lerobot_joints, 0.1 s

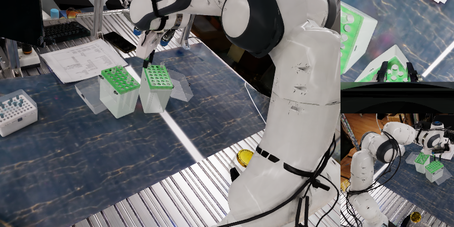R joints -9 26 -1 -104 0 130 1, 641 -105 152, -1 0 -100, 57 -82 -1, 30. Camera -51 442 774, 49 -53 -69, -55 -80 23
{"j1.pos": -8.5, "j2.pos": 26.1, "j3.pos": -0.7, "j4.pos": -103.8, "j5.pos": 0.0, "j6.pos": 130.1, "j7.pos": 0.6, "grip.pos": 37}

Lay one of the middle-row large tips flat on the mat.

{"j1.pos": -8.1, "j2.pos": 22.8, "j3.pos": -0.4, "j4.pos": -103.8, "j5.pos": -1.6, "j6.pos": 126.9, "j7.pos": -0.2, "grip.pos": 38}
